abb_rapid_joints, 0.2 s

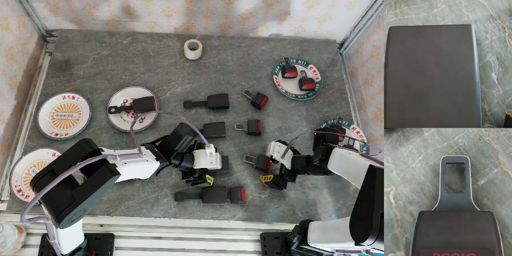R joints -16 90 32 -31 -44 -87, 231 -249 21, 20 67 -71, 95 -32 -2, 86. L joints -44 113 51 11 31 32, 227 -69 13, -1 -75 -67, -100 0 2, 69. Camera 3 8 839, 40 -2 -92, -1 -100 2
T_ROB_R: MoveAbsJ [-16.4,90.1,32.4,-31.2,-44.3,-87.2], vmax, fine, tool0;
T_ROB_R: g_MoveTo 85.7;
T_ROB_L: MoveAbsJ [-44.1,112.8,51.0,11.2,30.8,32.4], vmax, fine, tool0;
T_ROB_L: g_MoveTo 68.6;

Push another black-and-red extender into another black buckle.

T_ROB_R: MoveAbsJ [-16.5,90.8,31.6,-28.3,-44.6,-87.3], vmax, fine, tool0;
T_ROB_R: g_MoveTo 86.0;
T_ROB_L: MoveAbsJ [-44.6,113.1,50.9,13.7,29.1,30.9], vmax, fine, tool0;
T_ROB_L: g_MoveTo 68.7;
